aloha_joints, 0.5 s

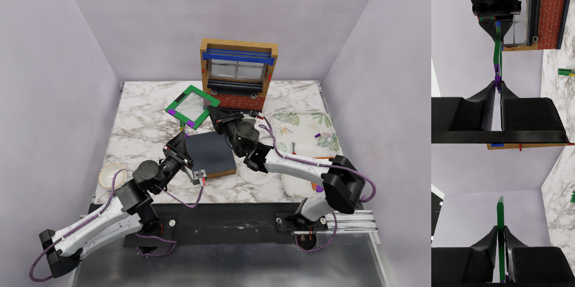R joints 54 87 56 34 33 90, 337 48 312, 93 36 3, 2 3 -100, 10. L joints -54 30 29 2 -17 93, 227 144 308, 81 -59 1, 4 4 -100, 9. Camera -167 47 949, 50 -1 -87, -2 -100 0
[-0.944, 0.525, 0.508, 0.032, -0.304, 1.624, 0.11, 0.935, 1.521, 0.970, 0.592, 0.571, 1.574, 0.12]

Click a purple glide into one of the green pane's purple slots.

[-0.922, 0.548, 0.519, 0.041, -0.283, 1.622, 0.00, 0.935, 1.521, 0.968, 0.590, 0.571, 1.574, 0.00]
